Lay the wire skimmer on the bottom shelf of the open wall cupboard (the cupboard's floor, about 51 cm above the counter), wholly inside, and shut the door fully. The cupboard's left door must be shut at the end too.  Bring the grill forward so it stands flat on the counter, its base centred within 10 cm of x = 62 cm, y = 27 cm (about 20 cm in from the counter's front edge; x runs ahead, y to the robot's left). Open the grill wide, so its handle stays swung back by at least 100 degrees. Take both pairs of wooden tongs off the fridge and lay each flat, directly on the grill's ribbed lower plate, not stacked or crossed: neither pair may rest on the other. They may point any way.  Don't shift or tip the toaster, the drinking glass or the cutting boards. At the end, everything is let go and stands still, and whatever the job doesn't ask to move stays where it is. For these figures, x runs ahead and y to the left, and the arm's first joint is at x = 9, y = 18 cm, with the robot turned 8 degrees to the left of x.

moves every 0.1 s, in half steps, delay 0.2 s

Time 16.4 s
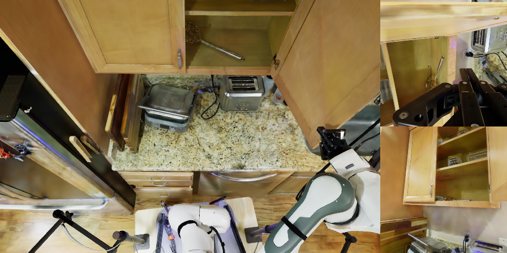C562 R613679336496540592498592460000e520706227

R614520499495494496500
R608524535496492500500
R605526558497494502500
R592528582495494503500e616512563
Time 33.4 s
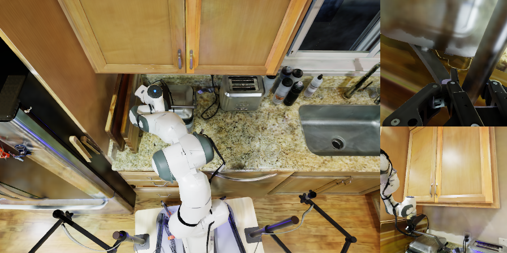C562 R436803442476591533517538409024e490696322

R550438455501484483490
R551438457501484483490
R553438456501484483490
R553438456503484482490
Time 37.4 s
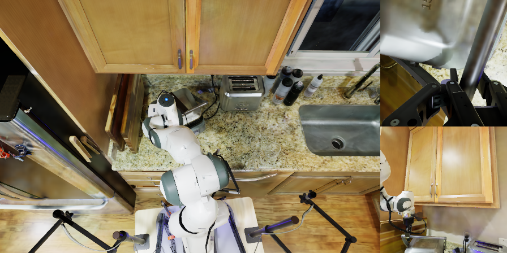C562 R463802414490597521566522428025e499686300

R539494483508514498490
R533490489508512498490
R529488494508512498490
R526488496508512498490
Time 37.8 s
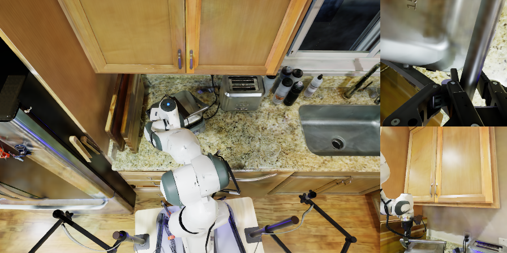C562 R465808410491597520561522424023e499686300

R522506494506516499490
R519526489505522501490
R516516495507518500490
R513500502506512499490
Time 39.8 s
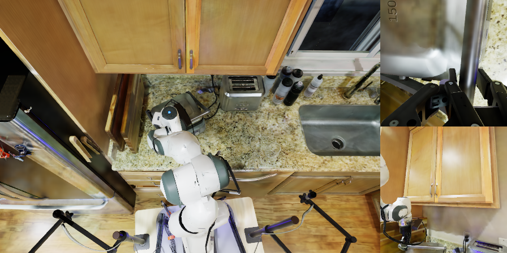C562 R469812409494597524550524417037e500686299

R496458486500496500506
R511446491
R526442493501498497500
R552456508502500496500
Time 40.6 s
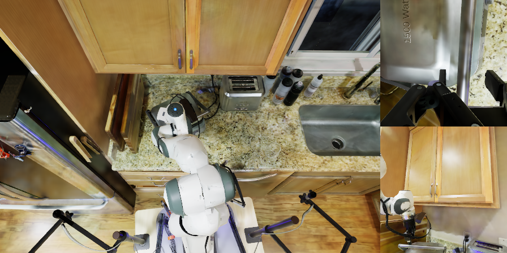C562 R482800412496595531547529417051e504684292

R643512581515502491500
R636518586515502491500
R630518590515502491500
R605518584512500493500
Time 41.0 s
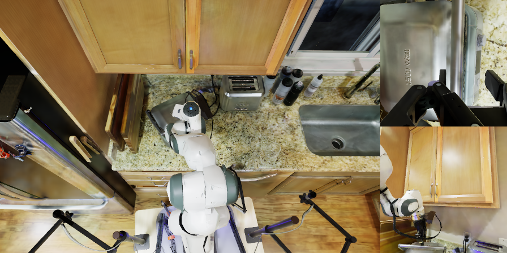C562 R502799420500592539545535417051e506685294

R584518576510498494500
R545516559505498497500
R520516544
R501514532
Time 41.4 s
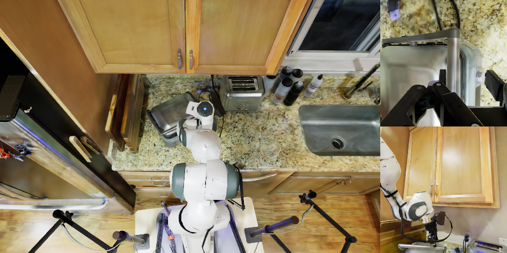C562 R518800427504589545544539419051e507686299

R498512527
R496512524
R496512524
R496512521
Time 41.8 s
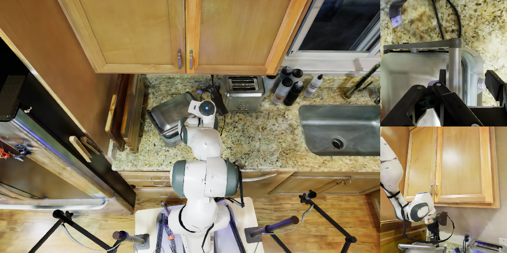C562 R519800429504589545544539419051e507686302

R493510516
R495506510
R496502505
hold
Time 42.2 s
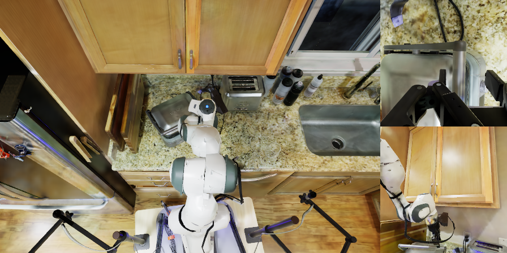C562 R518802432504589544545538419051e506687304

R501496497
R501496495
R501496495
R501496495
R501496495
R501496495
R501496495
R499498494
R499498494
R499500494
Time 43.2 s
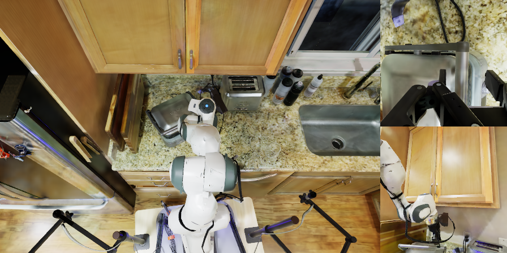C562 R518801432504589545545538419051e506687305

R499502494
R499502494
R500502496
hold
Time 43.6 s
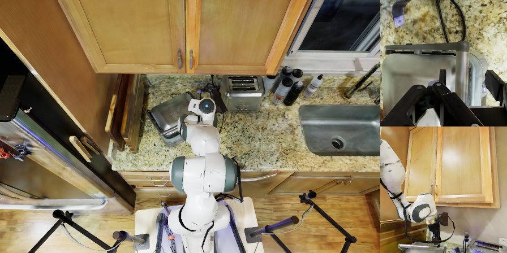C562 R518801432504589545545539420051e506687305

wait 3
R502522511
R501546521
R502570534
R504588545
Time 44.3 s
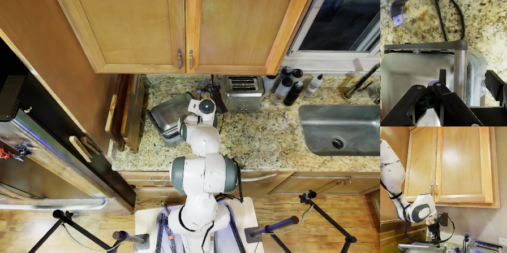C562 R518803431503590544545538419051e506688307

R505592551
R507588557
R506562552
R505538544
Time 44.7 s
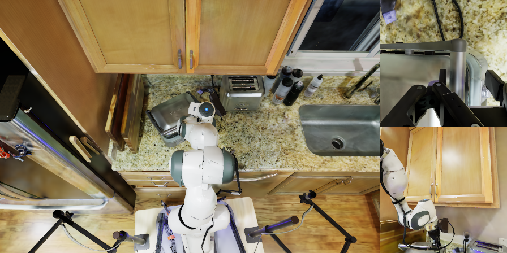C562 R518815434503590544545538419051e505691315

R505518535
R502506527
R502504522
R501506518
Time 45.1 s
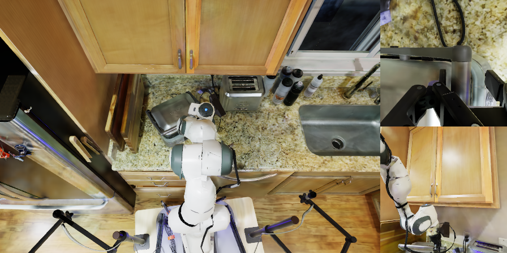C562 R518817437503590544545538419051e505693320

R501510513499500498460
R501508509499500498460
R500506504499500498460
R500502500500500500460
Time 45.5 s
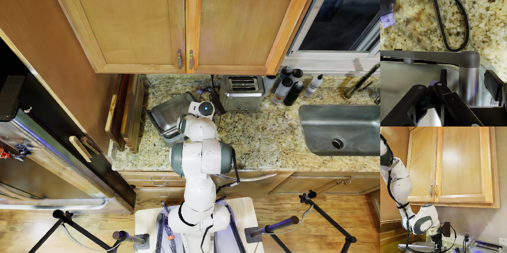C562 R518818439504590544545538419040e505694321

R495480499499506503470
R492464495499510505479
R488446496498516508481
R482426497500522512481
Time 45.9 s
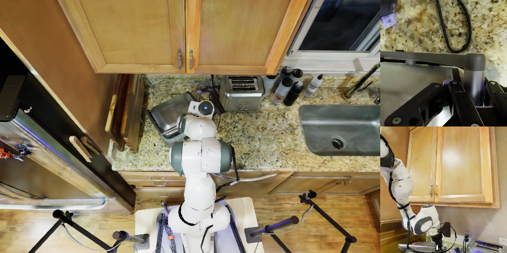C562 R518818440504590544545538419020e505694322

R477406500500526516481
R471388502503530517490
R466378502504530518490
R463374501506530517490
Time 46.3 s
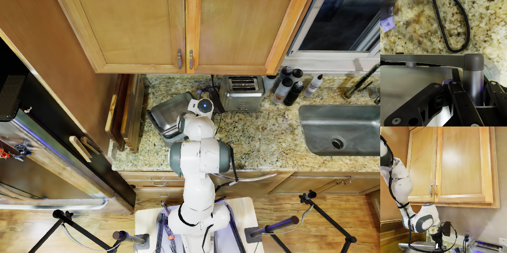C562 R517814441505591542537538415022e504693320

R464380499506526517490
R466386497505526516490
R470404485502522515490
R475418475501522513490
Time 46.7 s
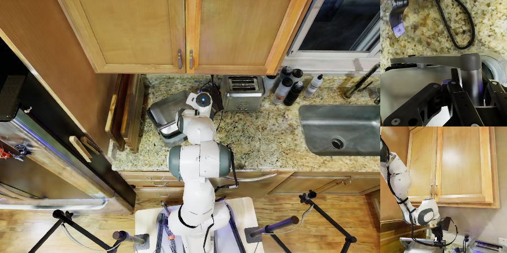C562 R515807442504591542529539413023e504692317

R478428464501520513490
R479432459498520513490
R480436451498522513490
R479438447497522514490
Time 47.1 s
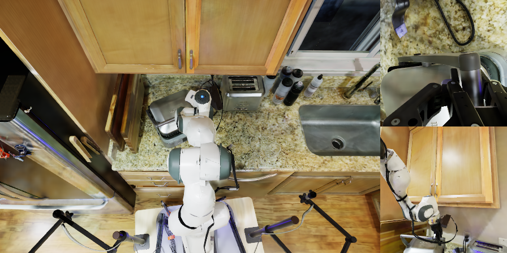C562 R514804441504592540524538411023e504691314

R480440440497522514490
R479442438497522514490
R478444434494522513490
R479444431494520513490
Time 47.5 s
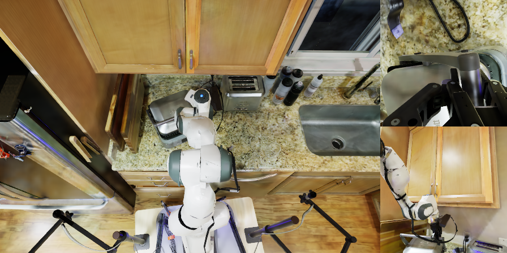C562 R513803438504592538518537409024e504690312

R478446429494520513490
R478448429494520513490
R477448427493520511490
R476448426493520511490
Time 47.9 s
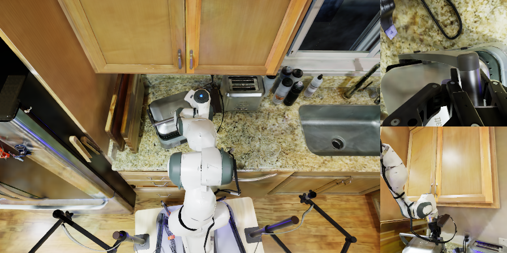C562 R512803435504593535512535407024e504689309

R476450426493520511490
R476450426493520511490
R475450424495520510490
R473450425495520510490
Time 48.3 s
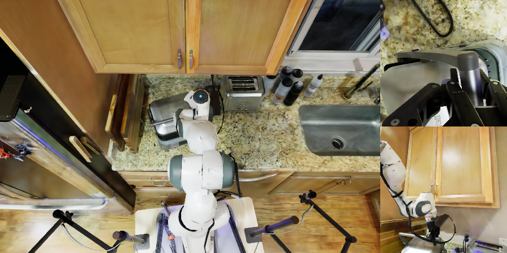C562 R511802431504595532506532406025e505688306

R473450425495520510490
R470450424493520511490
R471450426495518510490
R470450427495518510490
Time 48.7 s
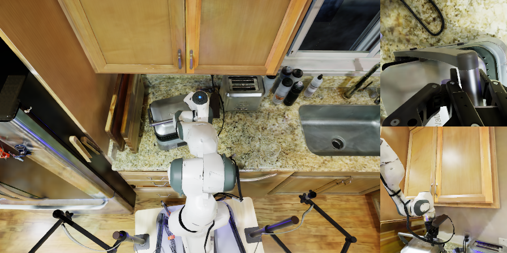C562 R510802426504595530500530405025e505687303

R469450425495520510490
R467450426495520510490
R467452426495520510490
R467452426495520510490
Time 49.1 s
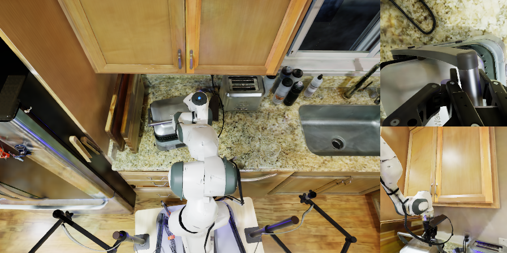C562 R509802422503596527494527404025e506686300

R466452429496520509490
R466452429496520509490
R465452430496520509490
R465452430496520509490e502490415
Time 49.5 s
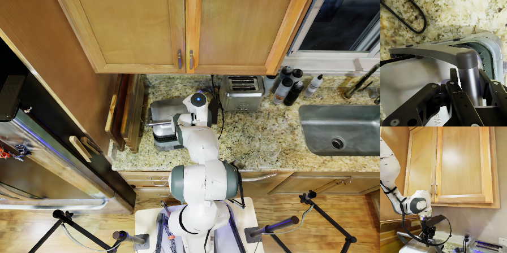C562 R507801418502597525488525404025e506685297

R463450431495518508490e500490416
R464450433496520509490
R463450436496520509490
R463450436498520508490
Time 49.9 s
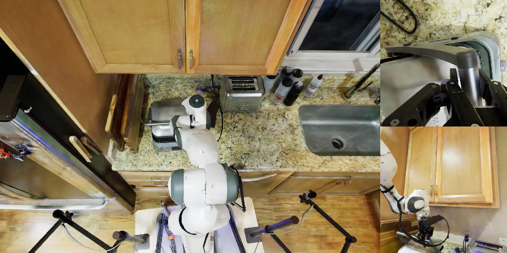C562 R505801413502598522482522404025e506685294

R462452437498520508490
R462452437499520510490
R461450440501520509490
R461450440501522509490
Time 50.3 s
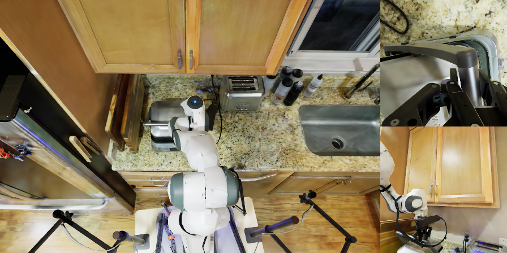C562 R502801409501598520476520405025e506684291

R460450442502522508490
R460450442502522508490
R461450444502520508490
R461450447503520510490
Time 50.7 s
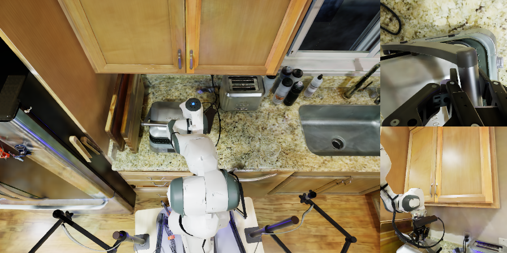C562 R500801406501598519471519406025e506684288

R461450447505520509490
R459448448505522509490
R459448448505522509490
R458448451505522509490
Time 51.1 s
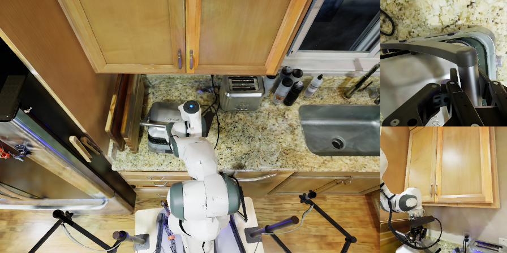C562 R497801401500598519465518408025e506684284

R459448452505520509490
R460448454505520509490
R460448454507520508490
R459448455508520509490
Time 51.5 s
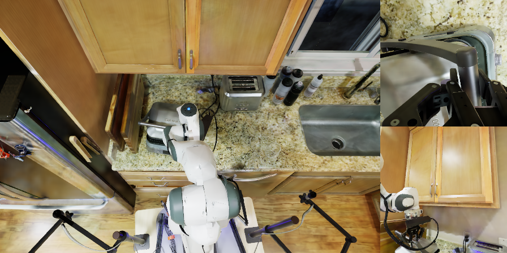C562 R494800398500598519459517410025e505684281

R474456469508504505490
R492464484507486500490
R507472496508470498490
R518480506509460495490
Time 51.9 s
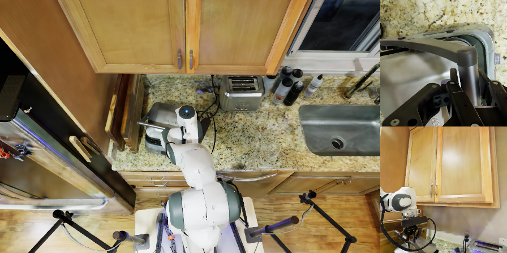C562 R492800396500598519461517410024e506684279

R518480506508470498477
R519480507508484498479
R519480507507492500479
R519480507507496500480
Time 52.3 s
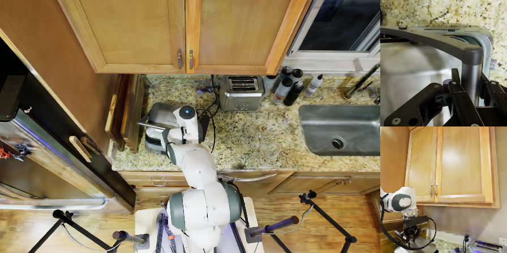C562 R492800396499598519474518405021e506684279

R519480507507498500490
R519480507507498500490
R519480507507500500490
R519480507507500500490
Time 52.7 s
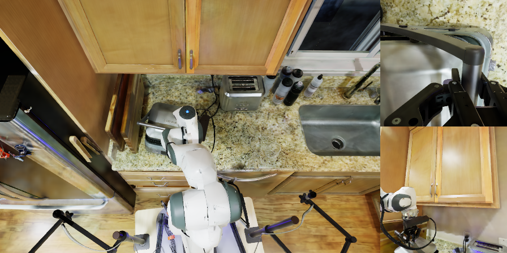C562 R492800396498598519476518405021e506684279

R519480507507500500490
R519480507507500500490
R519480507507500500490
R519480507507500500490
R519480507507500500490
R510480508514500501490
R502480508522498501490
R503470517527498502490
R506456525532498502490
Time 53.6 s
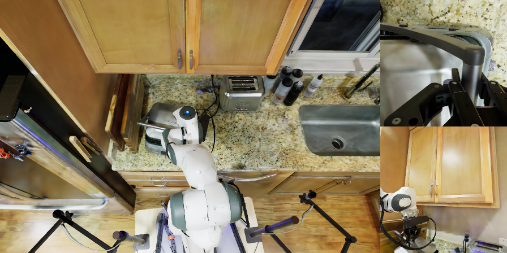C562 R492801396498598522477520405021e507684277

R506444534533498501490
R508434540534498503490
R512424551540496501490
R514418557545496501490
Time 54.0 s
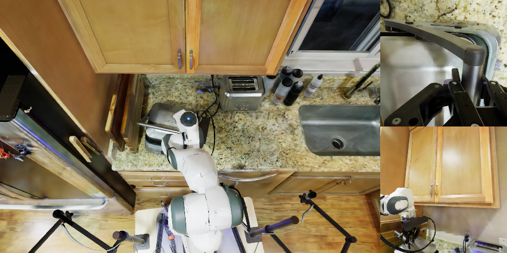C562 R492800397497595530477528407020e507684275

R513420560547496500490
R514424557547496500490
R514428557544496499490
R515432556544496499490
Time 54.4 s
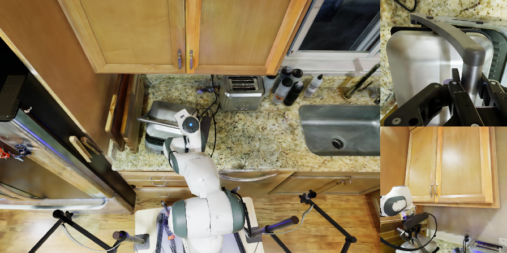C562 R493793404495588548479546414021e508684272

R514434554536498497490
R516438553527498498490
R519438559524500497490
R522434566521500496490
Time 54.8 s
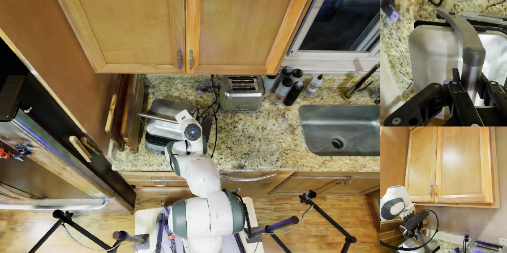C562 R494789408494581558480556420021e508684273

R525430579523500495490
R526426589525500494490
R530426599526500493490
R532430602526500493490
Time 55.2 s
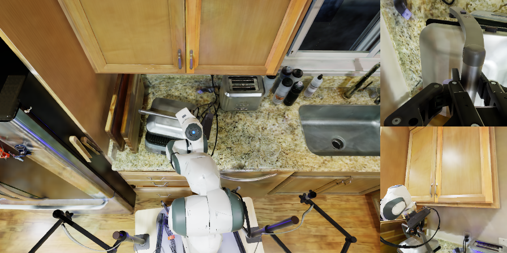C562 R495785413495578563481561423021e507684275

R533434609526502493490
R536438614526502493490
R537446618526502493490
R538450620526502493490
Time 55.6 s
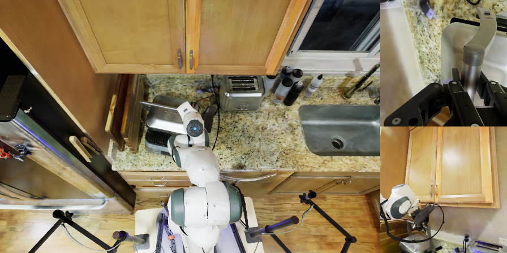C562 R498778424496571570482569429021e506684282

R540458623526502493490
R542466627528502492490
R541478629529500494490
R541488629529498494490
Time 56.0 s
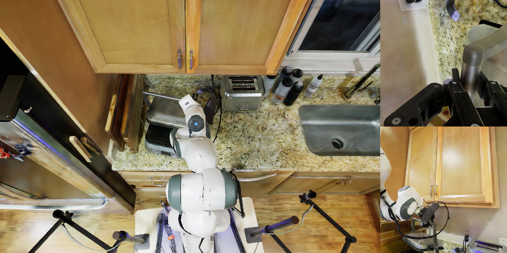C562 R501774438498563578485577438021e505685294

R541498632529494498490
R540506635531490500490
R539516633526488505490
R538526631520488509490
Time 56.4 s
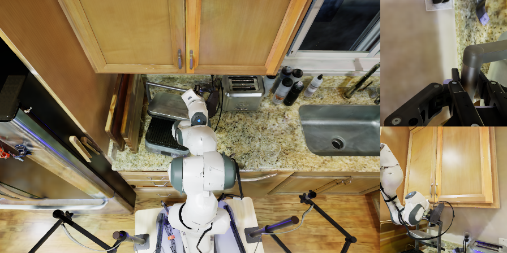C562 R505773456496550587490586450021e508690312

R537534623515488510490e582578616
R534538613511488510490e586582602
R531542601505490511490
R529546590500490512490
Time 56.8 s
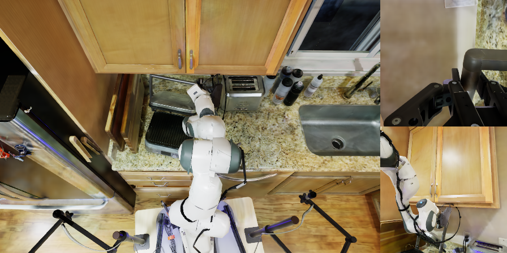C562 R509776471489543590492589456021e517699327

R527544575497494511490
R526544566494498509490
R523540554492502507490
R521538546491504505490
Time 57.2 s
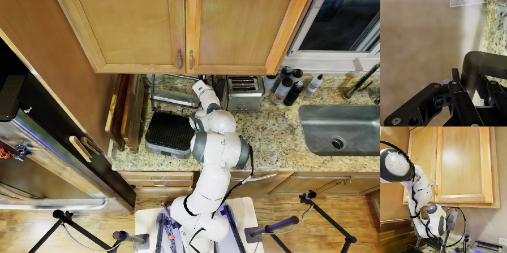C562 R511781482483542589491590457021e525708336

R519532535491504505490
R517528527493504504490
R515524521493502504490
R515520517493502504490
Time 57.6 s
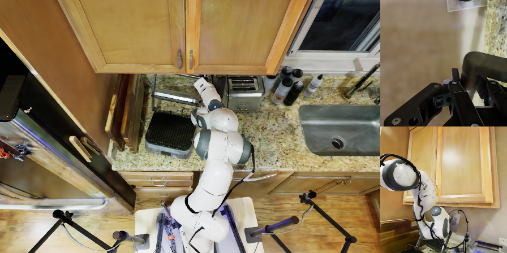C562 R513785487484543589490589455021e527713340

R512516509495502503515
R512512504495502503515
R510508501495502503515
R504506500495502503509
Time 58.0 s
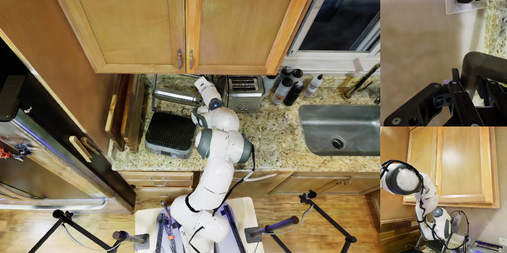C562 R514787489484543589490589455027e528714341

R501508490495502503500
R501510483493502504500
R504504472493502504500
R505500462494502501500
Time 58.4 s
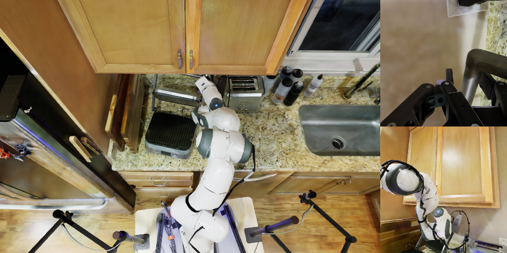C562 R514786489484543589489589455036e529714341

R506494452494500501500
R508490444494500501500e509460457
R507492449494502501500
R502496457494502501500
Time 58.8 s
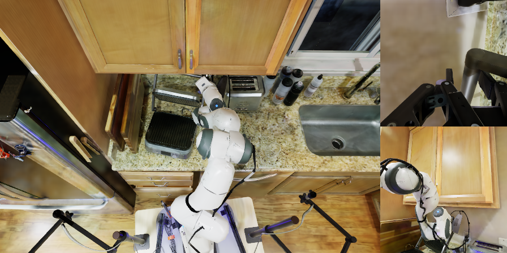C562 R515785487484543589489589455036e529713339

R489500467
R488504472
R487504475
R486504478
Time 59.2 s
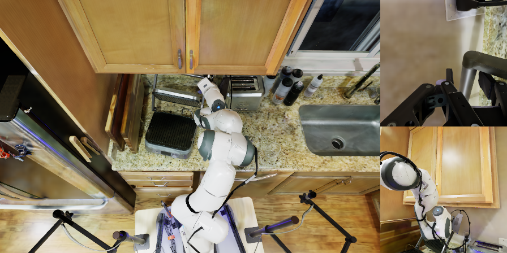C562 R517784484485543589489589455036e530711337

R489500481
R492498486
R496498493
hold
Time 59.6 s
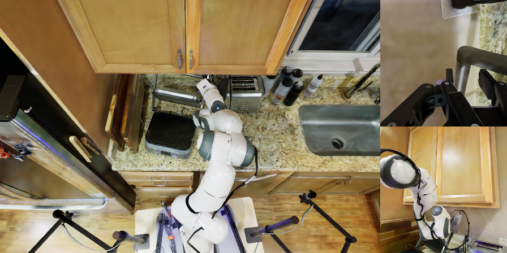C562 R516784482484545588488588453036e529710336

hold
R502502503
R502502503
R500502504
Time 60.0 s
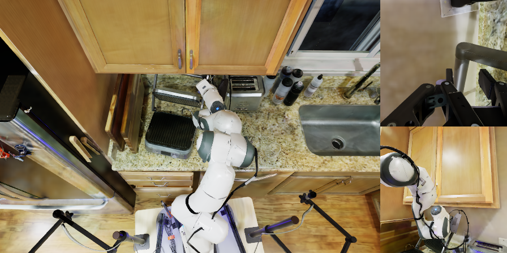C562 R515784481484545588488587453036e529709335

R500502504
R500502504
R500502504
R500502504
R500500504
R500500504
R508482483501504497500
R518466461500508496500
R527444418499516491500
R534428379496522486500
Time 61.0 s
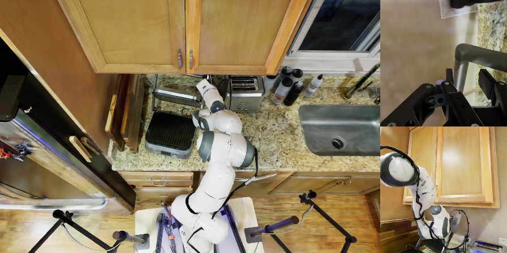C562 R517783480486545588488588453036e526705332

R527420352493526485500
R518416337492526486500
R498422331483524492516
R481432331476524496516
